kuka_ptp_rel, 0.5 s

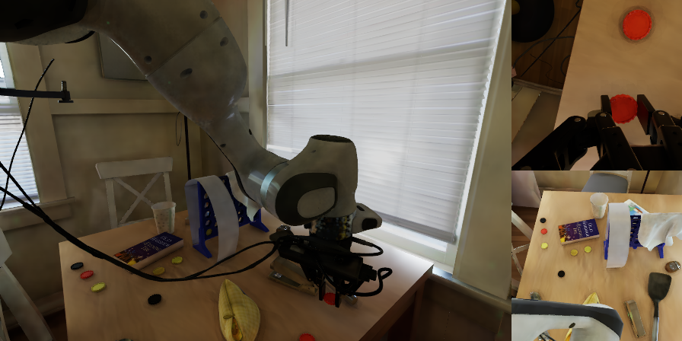R joints -44 45 18 -99 -15 148 -27, 623 -298 75, 13 1 -99, -17 99 -1, 31. Camera 181 -517 461, 69 69 -23, 70 -71 -1

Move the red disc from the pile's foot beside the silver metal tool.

PTP_REL {A1 0.78, A2 3.14, A3 -0.89, A4 1.38, A5 -0.37, A6 1.65, A7 0.20}
GRIP(0.0)
